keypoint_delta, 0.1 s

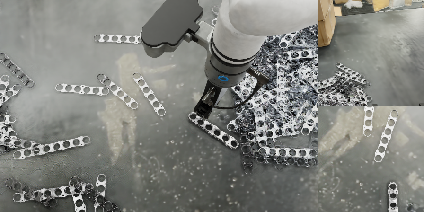R 90 561 216, 0 100 0, 58 0 81, 29. L -346 517 322, 4 59 81, 100 0 -5, 62. Camera 675, 0 93 36, 100 0 0

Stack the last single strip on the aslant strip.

done
